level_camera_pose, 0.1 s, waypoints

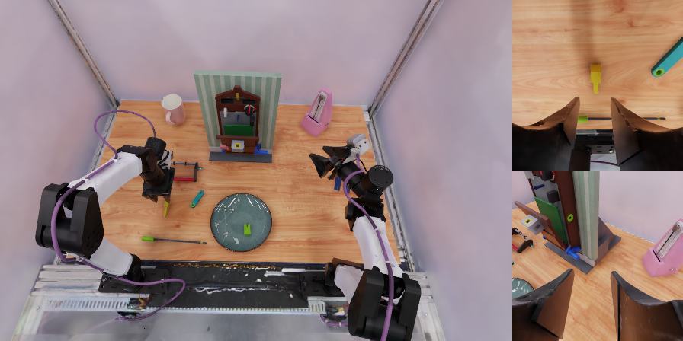R 205 662 452, -59 -4 81, 81 0 59, 44. L -299 851 384, 0 99 12, 100 0 -3, 38. Camera 917, 2 86 50, 100 -2 0
R551665363441496581581500559044 L425713346500599512600500497038

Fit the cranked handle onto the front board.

R551665363441496581581500559045 L425712346501599514600499498039
